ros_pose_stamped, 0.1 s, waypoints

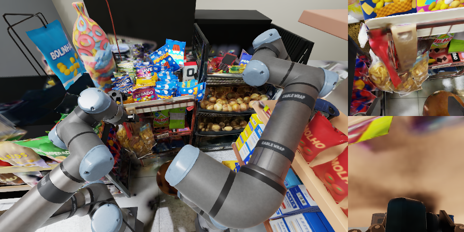R 313 -573 1018, -27 -64 -72, 94 -33 -6, 64. L 372 178 878, 48 0 -88, 0 -100 0, 88. Camera -93 -39 1404, 68 -4 -73, -6 -100 -1
right_pose: {position: {x: 0.3129, y: -0.5735, z: 1.0176}, orientation: {x: 0.751, y: 0.544, z: -0.320, w: 0.192}}
right_gripper: {position: 0.0640}
left_pose: {position: {x: 0.3723, y: 0.1781, z: 0.8778}, orientation: {x: -0.969, y: 0.000, z: -0.246, w: 0.001}}
left_gripper: {position: 0.0876}

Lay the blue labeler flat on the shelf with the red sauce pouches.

right_pose: {position: {x: 0.3127, y: -0.5724, z: 1.0030}, orientation: {x: 0.750, y: 0.545, z: -0.319, w: 0.196}}
right_gripper: {position: 0.0244}
